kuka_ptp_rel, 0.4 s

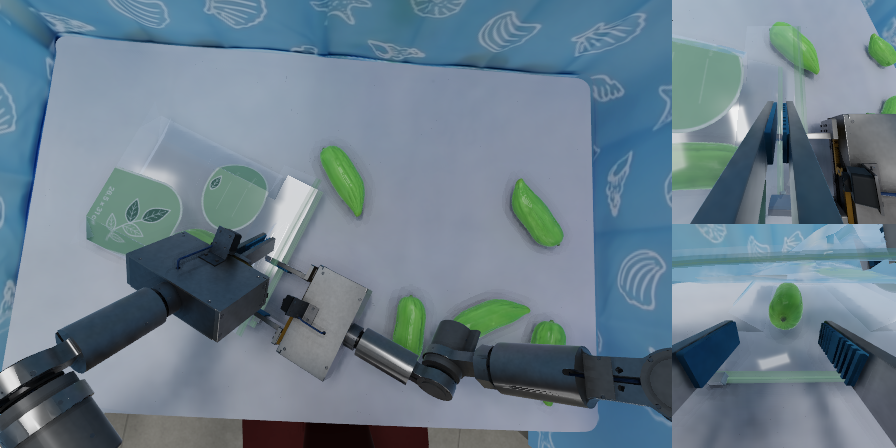R joints -39 95 128 61 -61 -46 -30, 379 112 43, 47 82 -32, 87 -50 0, 73. L joints -109 -87 137 -115 -18 86 -33, 439 98 104, 37 -51 -78, -47 -83 32, 5. Camera 402 12 637, 12 -4 -99, -5 -100 4

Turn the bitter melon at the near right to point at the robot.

R: PTP_REL {A1 5.04, A2 -4.74, A3 -1.40, A4 12.96, A5 3.77, A6 -4.78, A7 -5.78}
R: GRIP(74.0)
L: GRIP(0.0)
